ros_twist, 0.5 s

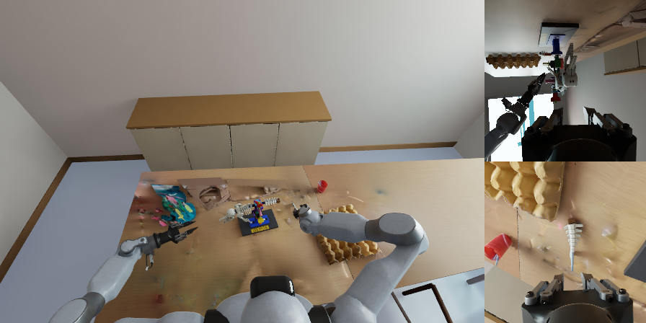R 589 -259 139, 66 -4 -75, -35 87 -36, 28. L 458 287 247, 45 -88 -15, 89 45 4, 32. Camera -54 53 1290, 66 -1 -75, -4 -100 -2

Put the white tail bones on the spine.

right_twist: {linear: {x: 0.088, y: 0.011, z: -0.104}, angular: {x: -0.12, y: 0.16, z: -0.14}}
right_gripper: {position: 0.027}
left_twist: {linear: {x: -0.123, y: 0.049, z: -0.033}, angular: {x: 0.02, y: -0.02, z: 0.11}}
left_gripper: {position: 0.033}
